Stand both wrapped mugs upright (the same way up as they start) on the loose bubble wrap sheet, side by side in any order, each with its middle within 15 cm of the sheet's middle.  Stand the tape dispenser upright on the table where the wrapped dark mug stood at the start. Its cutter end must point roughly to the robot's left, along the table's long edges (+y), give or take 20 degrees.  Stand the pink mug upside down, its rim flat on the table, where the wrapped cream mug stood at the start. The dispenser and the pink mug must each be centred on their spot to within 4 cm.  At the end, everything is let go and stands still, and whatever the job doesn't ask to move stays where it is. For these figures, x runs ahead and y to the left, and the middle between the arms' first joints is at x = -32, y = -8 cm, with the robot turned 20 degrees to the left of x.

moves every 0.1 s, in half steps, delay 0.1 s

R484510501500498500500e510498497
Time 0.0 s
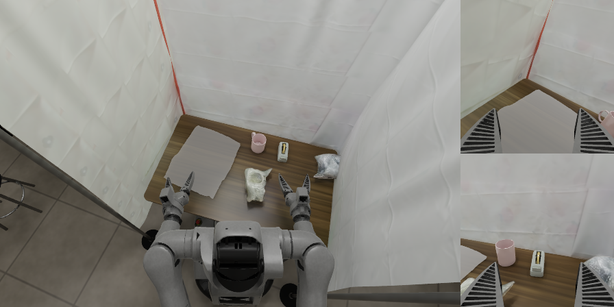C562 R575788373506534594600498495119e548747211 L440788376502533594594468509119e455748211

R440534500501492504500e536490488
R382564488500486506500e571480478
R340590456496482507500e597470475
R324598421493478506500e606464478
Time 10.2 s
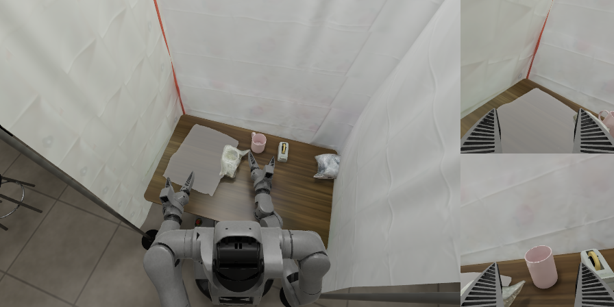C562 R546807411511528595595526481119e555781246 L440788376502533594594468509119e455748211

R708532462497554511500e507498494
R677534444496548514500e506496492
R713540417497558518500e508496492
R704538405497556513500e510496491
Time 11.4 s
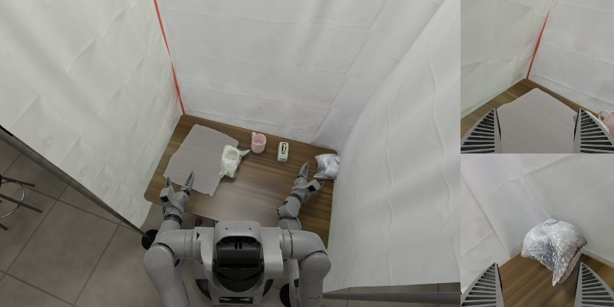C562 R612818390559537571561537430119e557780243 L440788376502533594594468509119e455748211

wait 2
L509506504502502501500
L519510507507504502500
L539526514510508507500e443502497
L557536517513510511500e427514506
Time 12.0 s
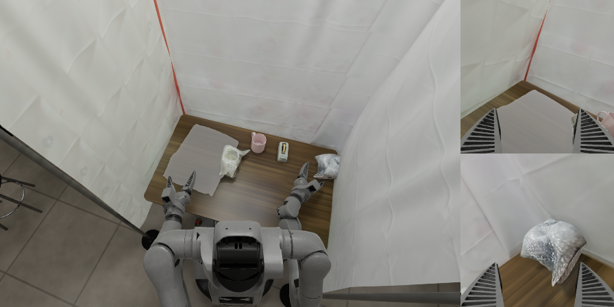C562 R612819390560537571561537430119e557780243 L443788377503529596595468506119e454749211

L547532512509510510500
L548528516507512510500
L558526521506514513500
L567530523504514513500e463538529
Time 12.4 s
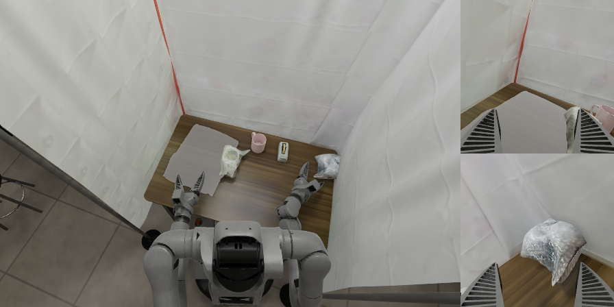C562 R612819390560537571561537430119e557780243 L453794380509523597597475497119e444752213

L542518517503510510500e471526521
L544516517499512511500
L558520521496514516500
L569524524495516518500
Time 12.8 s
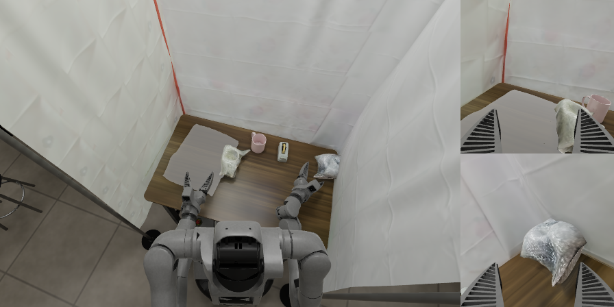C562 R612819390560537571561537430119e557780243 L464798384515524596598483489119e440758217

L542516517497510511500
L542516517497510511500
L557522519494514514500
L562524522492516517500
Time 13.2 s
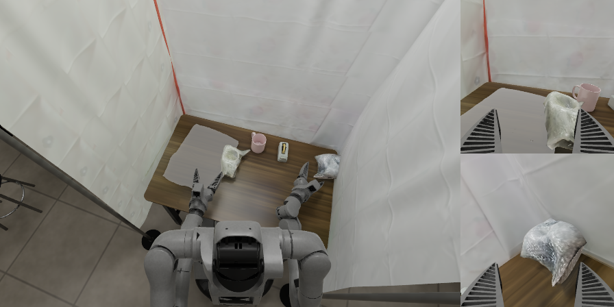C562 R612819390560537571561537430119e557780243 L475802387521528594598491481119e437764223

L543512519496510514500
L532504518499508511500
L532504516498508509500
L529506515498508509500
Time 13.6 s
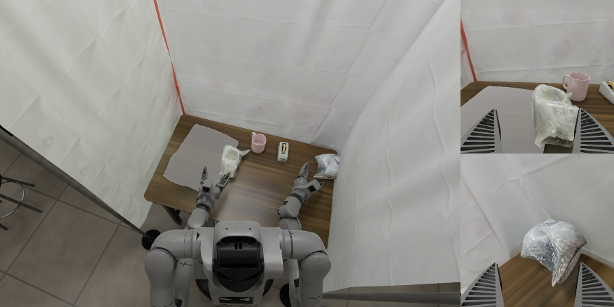C562 R612819390560537571561537430119e557780243 L485805390526534591596498473119e436771231

L524506512498506507500
L521506509498506507500
L518506505499504504500
L511504503
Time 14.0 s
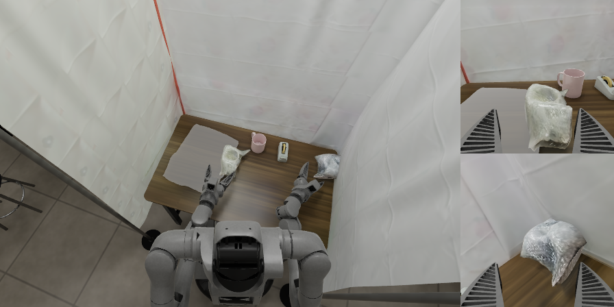C562 R612819390560537571561537430119e557780243 L490806392528536589595502470119e435775236

L507506502499502502500
L507506504499502504500
L510506506499504504500
L512506505
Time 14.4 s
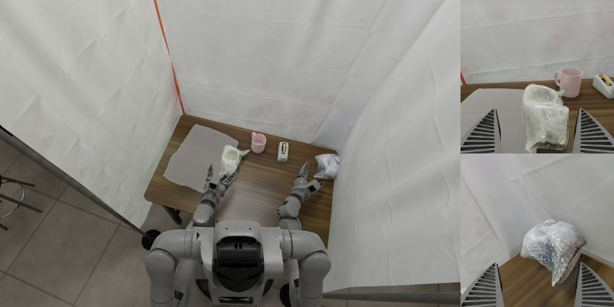C562 R612819390560537571561537430119e557780243 L492807393529537588595503468119e435776238

L511508503499504504500
L506506500
L500504500
L502504499
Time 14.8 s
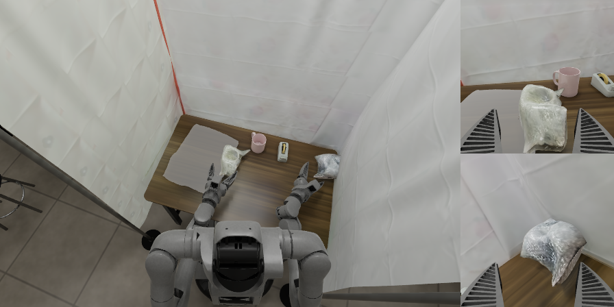C562 R612819390560537571561537430119e557780243 L493807393529538588594505467119e435777240

hold
hold
L500504500
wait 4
L505512503496500501500
L508526508492500502500
L514544519490500503500
L514554527488500503500
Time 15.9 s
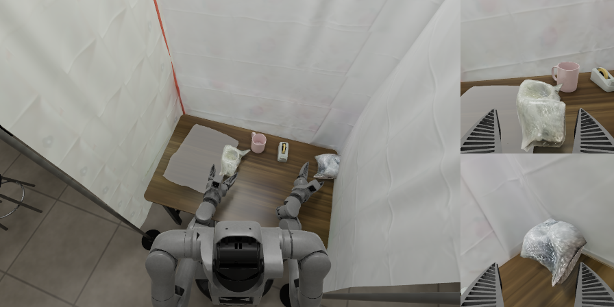C562 R612819390560537571561537430119e557780243 L495812394529541586594505466119e436779243

L510542522490500503500
L508532521494502502500
L507532517496502499500
L504532515496500499500
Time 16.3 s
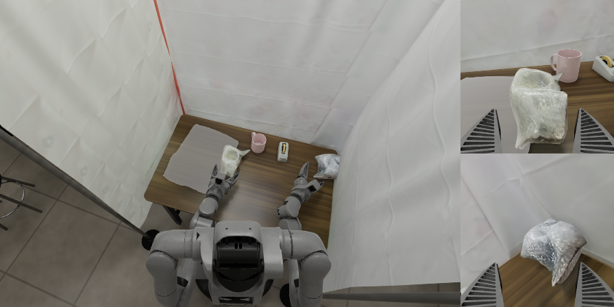C562 R612819390560537571561537430119e557780243 L496821398529547583593505465119e438783250

L508524512496500499500
L507516510
L506510507
L505508505498500499500
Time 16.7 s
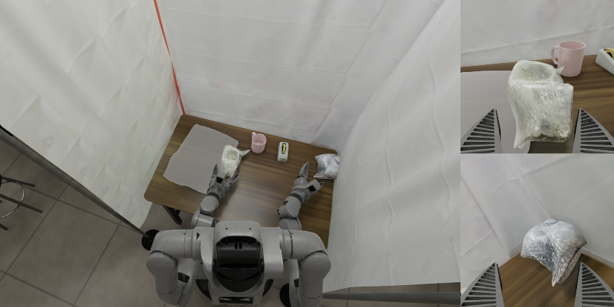C562 R612819390560537571561537430119e557780243 L497826400529550582593505464119e439784253

L506508507
L506510507
L505508505498500499500
L506506507
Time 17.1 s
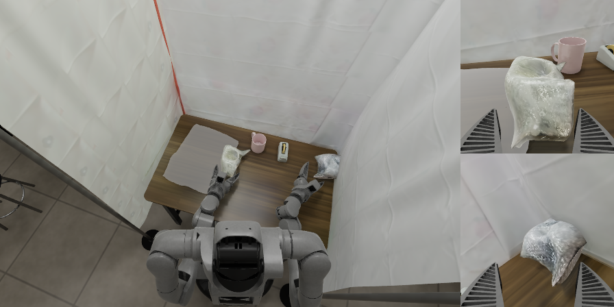C562 R612819390560537571561537430119e557780243 L497829401528551581593505464119e439785255

L505506505
L505504503499502498460
L505498503499500498460
L502496501499500498460
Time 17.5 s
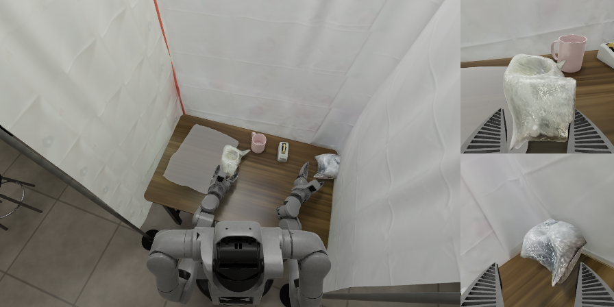C562 R612819390560537571561537430119e557780243 L497830402529552581593505464088e439785256

L502498501499500498460
L502496501499500498460
L502496501499500498460
L502498499499500498460
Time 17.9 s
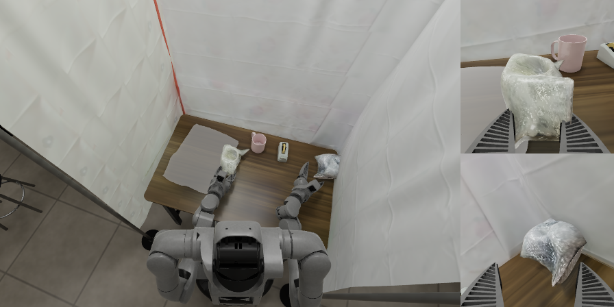C562 R612819390560537571561537430119e557780243 L498830402529552580593505464072e439785256

hold
hold
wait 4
L500490500
L500482500
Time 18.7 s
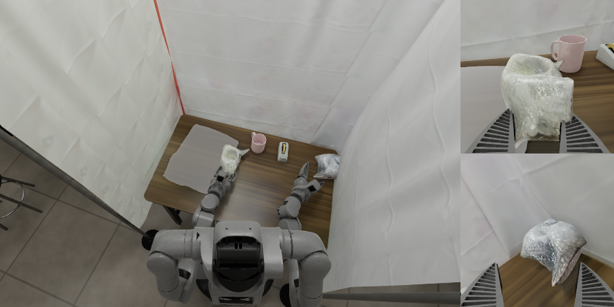C562 R612819390560537571561537430119e557780243 L498830402529552580593504464072e439785256

L495466504
L488454508502498501490
L463454517502494501490
L445464520501492502490
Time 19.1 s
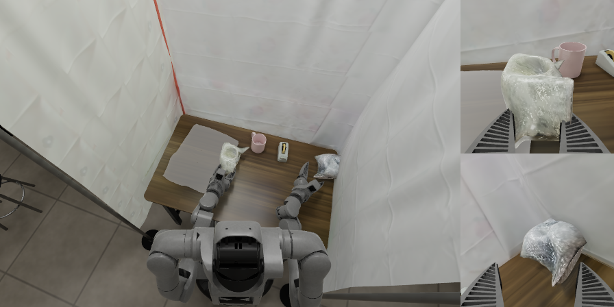C562 R612819390560537571561537430119e557780243 L496823402529552580593503464072e439785257

L432478525501490502490
L432490525502490501490
L445496520502492499490
L446496522502492499490
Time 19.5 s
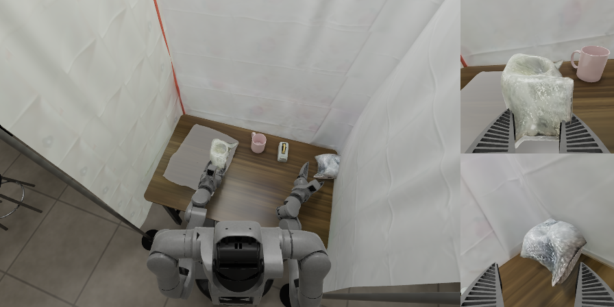C562 R612819390560537571561537430119e557780243 L483820406523552582596504471072e438786258

L438498524500490500490
L444498522500490500490
L445502520500492500490
L439504521500492500490
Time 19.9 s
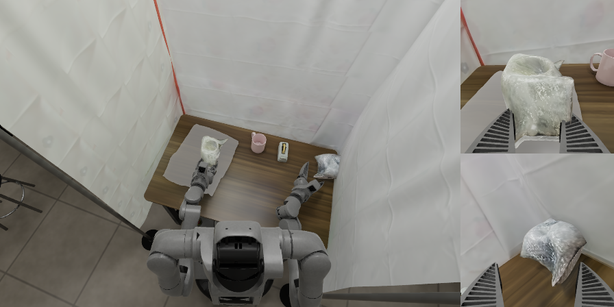C562 R612819390560537571561537430119e557780243 L471819410517551584597504477072e438786259

L445504520500492500490
L446504522500492500490
L438504524500490500490
L444504522500490500490
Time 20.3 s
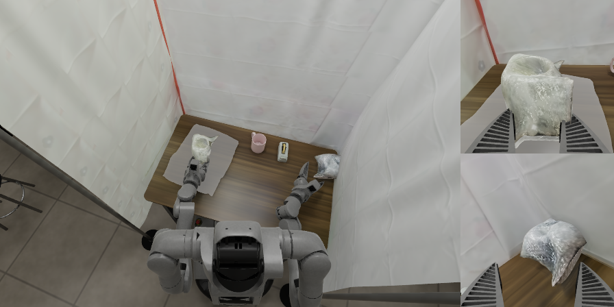C562 R612819390560537571561537430119e557780243 L458819414512551585599504484072e436786261

L447508519498492501490
L445510520498494501490
L449508519500494500490
L470506513
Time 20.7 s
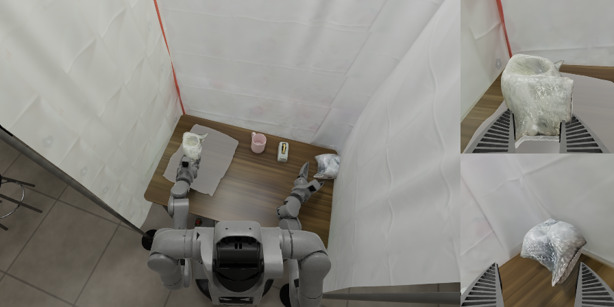C562 R612819390560537571561537430119e557780243 L446820418507551585599504489072e436787263

L478508510500498500490
L476510511
L476510511500498500490
L480508510
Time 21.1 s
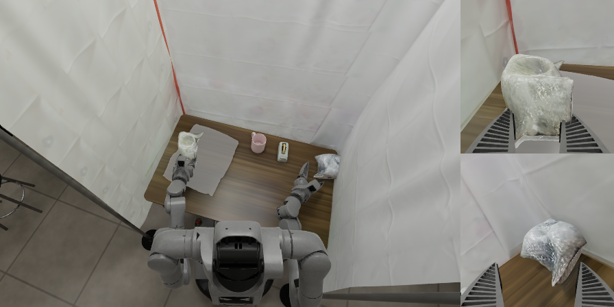C562 R612819390560537571561537430119e557780243 L441821420506551586600504491072e435787264

L486506508
L488506508501498502490
L491504507
L489506505
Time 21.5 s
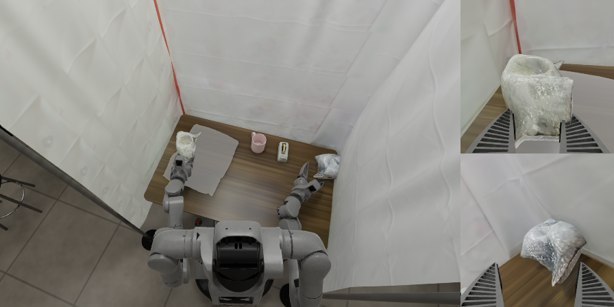C562 R612819390560537571561537430119e557780243 L439822421505551586600504492072e434787265

L489508505
L487510504
L491508505
L495506504
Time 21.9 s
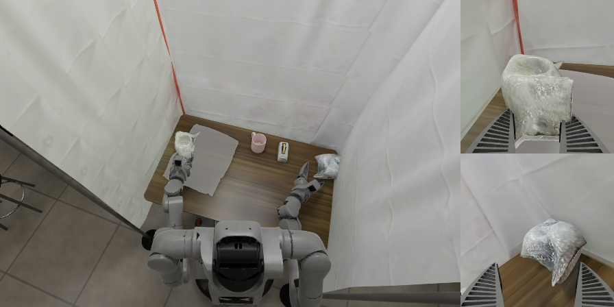C562 R612819390560537571561537430119e557780243 L437823421504551586600504493072e434787265

L499504502
L499504502
L499504502
hold
hold
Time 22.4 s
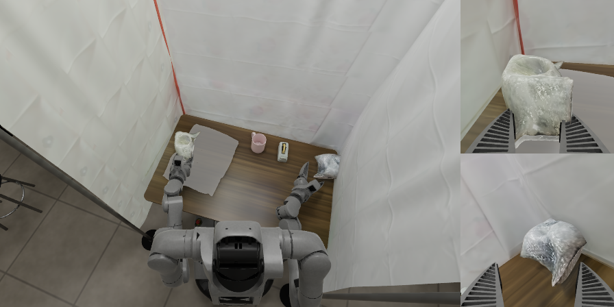C562 R612819390560537571561537430119e557780243 L436823422504551586600504493072e433787265

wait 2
L504506493500504500490
L511510487500506500490
L506512486
L507514488498504501490
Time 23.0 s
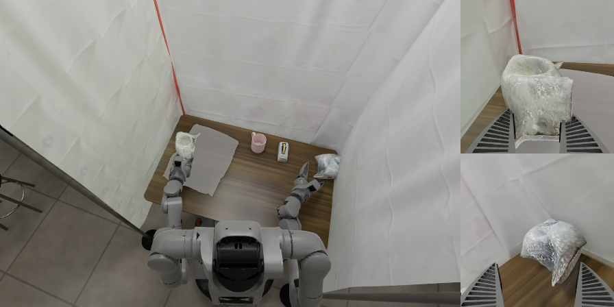C562 R612819390560537571561537430119e557780243 L437824421506551586599504490072e433786264

L507514490
L506516490
L506514490499502498490
L506512492
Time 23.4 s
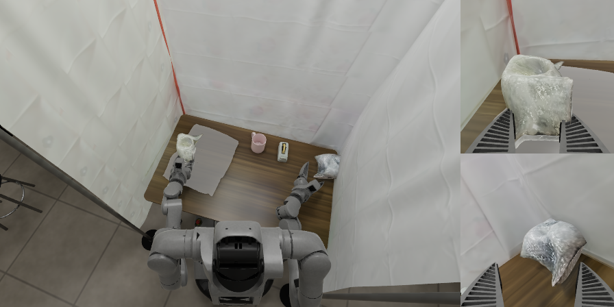C562 R612819390560537571561537430119e557780243 L438826419508551586599504488072e432786262

L502512493
L501514496
L501514498
L499510498498500501540
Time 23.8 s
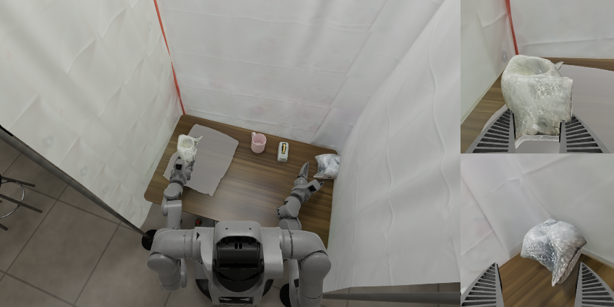C562 R612819390560537571561537430119e557780243 L439828419509551586599504488072e432786261

L499506498498500501540
L499504498500500500540
L501504498500500500517
L501504496498500501509
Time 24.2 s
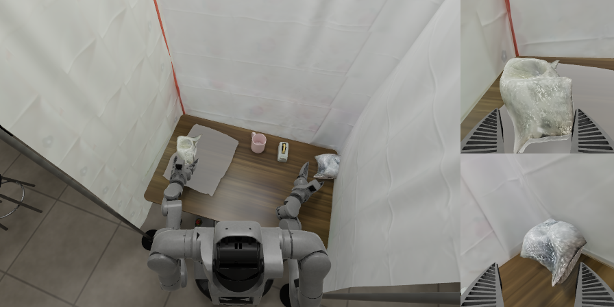C562 R612819390560537571561537430119e557780243 L439828419509551586599504488114e432786261

L499504498
hold
L501496502
hold
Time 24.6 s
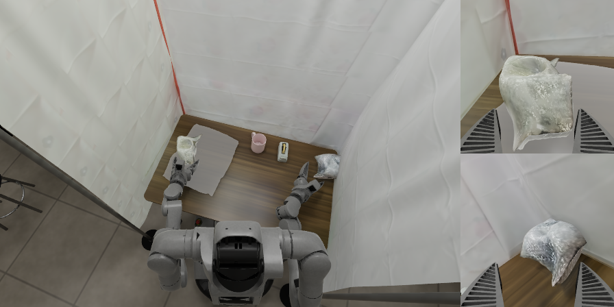C562 R612819390560537571561537430119e557780243 L439829418509552585599504488119e432786261

hold
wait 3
L498490492504500501500
L496482487506502500500
L493464467512502497500
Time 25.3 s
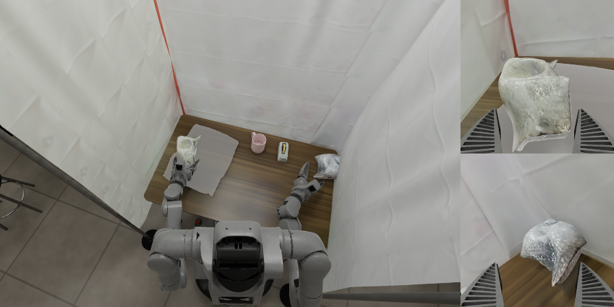C562 R612819390560537571561537430119e557780243 L439828418509551586599505487119e432785259

L497446453517504493500
L491434432520500490500
L486428421521498488500
L479426412522494483500
